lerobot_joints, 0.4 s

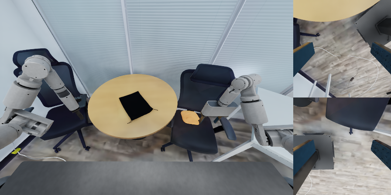R joints -49 57 79 -101 45 133 21, 407 -422 196, 0 0 -100, -1 -100 0, 94. L joints -142 -66 124 -107 -63 133 -16, 407 428 285, -7 -1 -100, -64 -76 5, 94. Torso joints 227. Base. Camera 60 0 763, 72 0 -70, 0 -100 0
{"right_j1.pos": -49.1, "right_j2.pos": 57.4, "right_j3.pos": 79.0, "right_j4.pos": -101.0, "right_j5.pos": 45.3, "right_j6.pos": 132.8, "right_j7.pos": 21.2, "right_grip.pos": 100, "left_j1.pos": -141.6, "left_j2.pos": -65.7, "left_j3.pos": 123.7, "left_j4.pos": -106.9, "left_j5.pos": -63.2, "left_j6.pos": 132.5, "left_j7.pos": -15.6, "left_grip.pos": 100, "t1.pos": 227.0, "forward.pos": 0.0, "left.pos": 0.0, "turn_left.pos": 0.0}

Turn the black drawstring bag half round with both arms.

{"right_j1.pos": -49.1, "right_j2.pos": 57.4, "right_j3.pos": 79.0, "right_j4.pos": -101.0, "right_j5.pos": 45.3, "right_j6.pos": 132.8, "right_j7.pos": 21.2, "right_grip.pos": 100, "left_j1.pos": -141.6, "left_j2.pos": -65.7, "left_j3.pos": 123.7, "left_j4.pos": -106.9, "left_j5.pos": -63.2, "left_j6.pos": 132.5, "left_j7.pos": -15.6, "left_grip.pos": 100, "t1.pos": 227.0, "forward.pos": 18.9, "left.pos": 6.7, "turn_left.pos": 0.1}
